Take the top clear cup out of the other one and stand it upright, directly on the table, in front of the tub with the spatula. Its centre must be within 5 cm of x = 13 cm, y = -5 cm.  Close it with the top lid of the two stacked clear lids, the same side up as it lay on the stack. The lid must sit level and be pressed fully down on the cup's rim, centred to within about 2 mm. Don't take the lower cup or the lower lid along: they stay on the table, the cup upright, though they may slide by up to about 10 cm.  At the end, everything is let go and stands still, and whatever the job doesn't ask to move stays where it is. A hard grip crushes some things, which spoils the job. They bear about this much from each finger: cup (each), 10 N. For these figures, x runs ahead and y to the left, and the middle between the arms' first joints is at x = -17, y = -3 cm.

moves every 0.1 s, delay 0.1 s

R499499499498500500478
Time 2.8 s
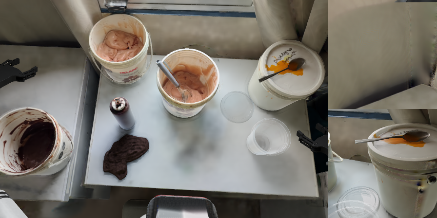C571 R610692298471559575594503534062e599670208 L382693353529559575591507459062e398633257

R499498498496501499478
R497496495492501498487
R495495493489501498500
R495493492485500496500
R494492490483501495500
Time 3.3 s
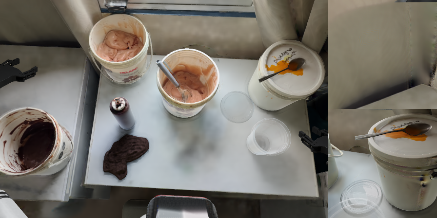C571 R608691295473570566595507531041e604666210 L382693353529559575591507459062e398633257

R494489490483501495500
R494490489482501495500
R495490490482501495500e526459520
R495489490483501495500e524456519
R496488489483501495500
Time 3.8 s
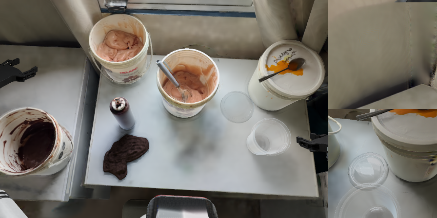C571 R603687289479589540596512524041e616651221 L382693353529559575591507459062e398633257

R494488490482501495500
R494488491482501496500e508458529
R493487491483500496500e505457525
R496488492486501496500
R495490494488501497500
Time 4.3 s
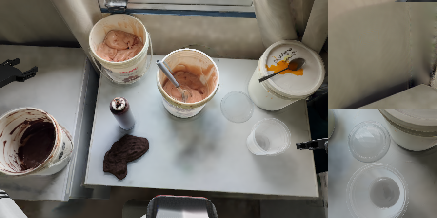C571 R600683283485598510598513517041e621632234 L382693353529559575591507459062e398633257

R496493495491501498500
R497495498495500499500e500478505
R499497499e503482498
R501497501
hold
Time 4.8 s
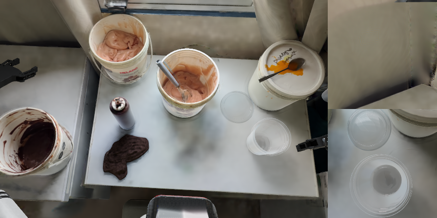C571 R599680281488599498598512515041e620624240 L382693353529559575591507459062e398633257

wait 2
R500503503
R499506507
R498513516
R497519522e496495510
R496521524e495495511
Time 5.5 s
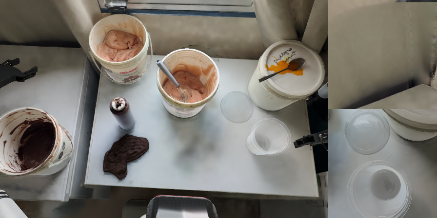C571 R598684286488599498598512514041e619625242 L382693353529559575591507459062e398633257

R498517523
R497514517
R497514511
R497513509
R498512507
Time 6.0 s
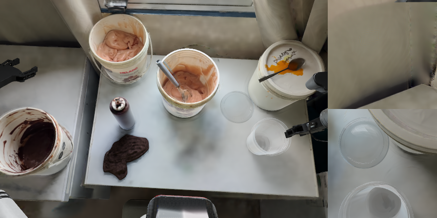C571 R598693294488599498598512514041e617625246 L382693353529559575591507459062e398633257

R498508505
R498507502
R498507501
R499508500
R500507500
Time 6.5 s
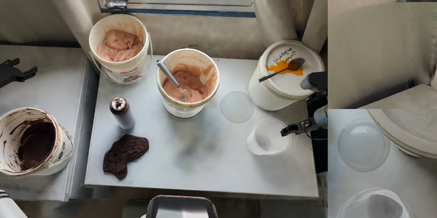C571 R597697296488599499598512515041e616628247 L382693353529559575591507459062e398633257

R500506500e500499500
R499506500
R499505500
R499503500
R500502499
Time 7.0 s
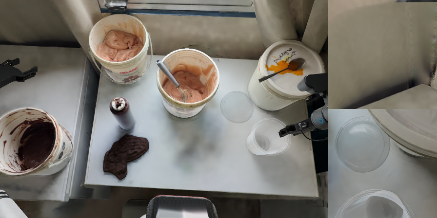C571 R597699296488599498598512515041e616628247 L382693353529559575591507459062e398633257

R500501500500500499468
R500501500500500499468
R500500500500500500480
hold
hold
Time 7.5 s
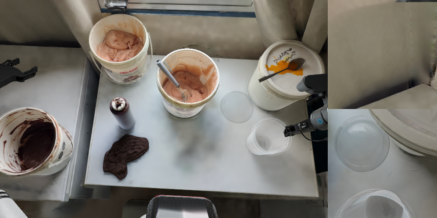C571 R597700296488599498598512514009e616628247 L382693353529559575591507459062e398633257

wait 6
R503500500
R507500500
R515500500
R522499500
R525499500
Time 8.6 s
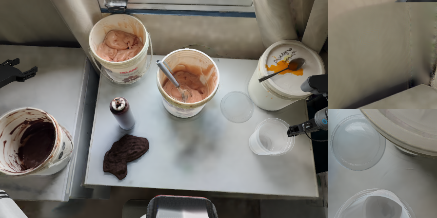C571 R600700295488599498598513515009e616628246 L382693353529559575591507459062e398633257

R526499501
R525499501
R524499500
R518495501
R512491501
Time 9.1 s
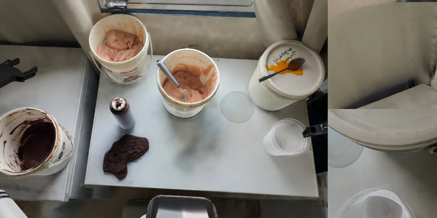C571 R612699295488599498598513515009e617625245 L382693353529559575591507459062e398633257

R506476501
R502463500
R500451502
R500446501
R500458502
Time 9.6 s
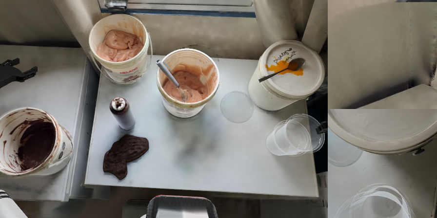C571 R615684295488599498598512514009e616617247 L382693353529559575591507459062e398633257

R500472502
R501487500
R501495501
hold
hold
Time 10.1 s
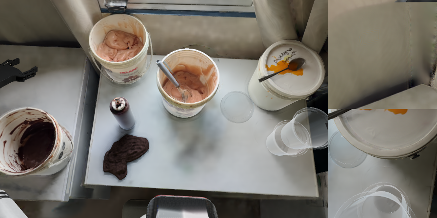C571 R614674295488599499598512514009e614611249 L382693353529559575591507459062e398633257

hold
R494499499500499500500
R486499500
R474499500500497500500
R466500500499496500500
R469500500500496501500
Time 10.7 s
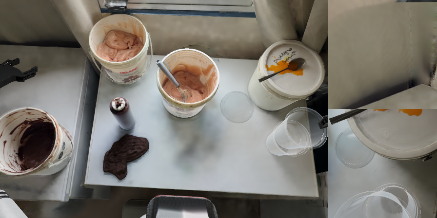C571 R607673295489599498598511516009e614611250 L382693353529559575591507459062e398633257

R468500501500495501500e498494501
R466500500500496500500e497492503
R463497503501496500500
R464500502500495500500
R463503501500495501500
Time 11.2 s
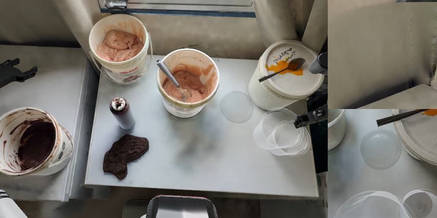C571 R590673296489599497597511523009e612611252 L382693353529559575591507459062e398633257

R463504500500495501500e492497509
R463506501500496500500e491497510
R463506502501496500500
R463507501501495501500
R463508500500495501500
